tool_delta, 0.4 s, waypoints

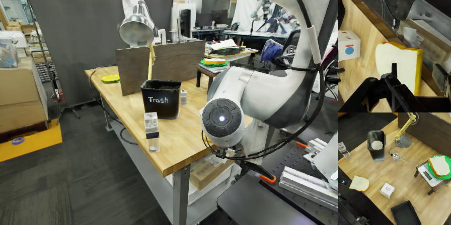R 201 391 483, 33 68 65, -32 73 -60, 55. Camera 445, -1 49 87, 100 2 0

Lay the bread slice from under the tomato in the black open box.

R493521527507502500499
